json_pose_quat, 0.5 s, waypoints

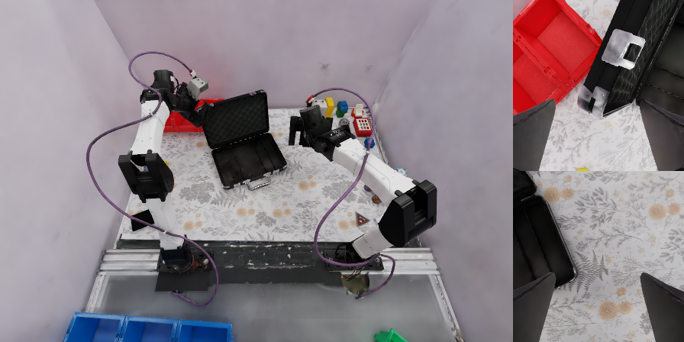R 404 -150 203, 79 -2 -61, -5 -100 -2, 91. L 528 269 215, 59 -45 -67, -69 -70 -14, 91. Camera -125 23 849, 51 2 -86, 0 -100 -3
{"right": {"position": [0.404, -0.150, 0.203], "rotation": [0.000, -0.896, 0.027, -0.443], "gripper": 0.091}, "left": {"position": [0.528, 0.269, 0.215], "rotation": [0.092, 0.833, -0.373, 0.397], "gripper": 0.091}}

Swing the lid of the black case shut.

{"right": {"position": [0.390, -0.146, 0.195], "rotation": [0.007, -0.898, -0.040, -0.437], "gripper": 0.085}, "left": {"position": [0.502, 0.234, 0.209], "rotation": [0.065, 0.795, -0.417, 0.436], "gripper": 0.077}}
